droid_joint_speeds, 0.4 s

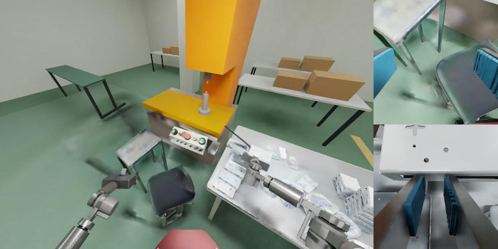R joints 132 -77 27 49 -8 -63 -88, 545 -465 148, 59 -47 -65, -60 -80 2, 19. L joints -76 -88 106 -100 19 42 -22, 455 369 119, 73 -1 -68, -3 -100 -1, 74. Torso joints 333. Base. Head 0 39. Camera 56 2 857, 77 0 -63, 0 -100 0

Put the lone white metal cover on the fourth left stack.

[0.35, -0.62, 0.32, -0.46, 0.49, -0.23, -0.49, 1.00, 0.00, 0.00, 0.00, 0.00, 0.00, 0.00, 0.00, 0.00, 0.000, 0.000, 0.000, 0.000, 0.00, 0.00]
